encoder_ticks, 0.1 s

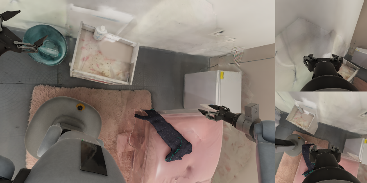R joints -79 -61 4 86 93 -13 -56, 435 -503 459, 16 8 -98, 64 -76 4, 72. L joints 97 -61 -71 -133 -41 34 25, 418 323 403, 91 -29 -30, -30 -96 2, 103. Camera 268 131 1025, 14 -39 -91, 39 -83 41
1146,1351,2091,3032,3110,1903,1416,72,3156,1352,1236,530,1587,2440,2333,103

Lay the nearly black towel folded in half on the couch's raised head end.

1169,1295,2091,3158,3064,1913,1459,103,3156,1352,1236,530,1587,2440,2333,103
